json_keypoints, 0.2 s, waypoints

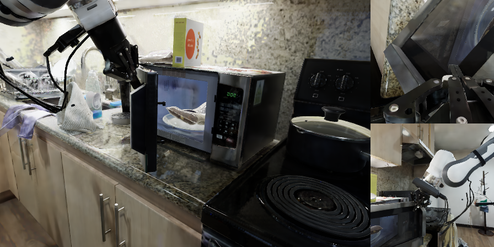R 646 99 252, 52 1 -85, 79 38 48, 0. Camera 333 -433 336, 65 70 -29, 74 -67 5
{"arm": {"points": [583.7, 98.4, 354.6, 638.2, 95.5, 247.2, 654.2, 103.2, 257.0]}}

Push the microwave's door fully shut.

{"arm": {"points": [635.8, 75.0, 354.4, 694.1, 73.3, 249.0, 709.4, 81.1, 259.3]}}
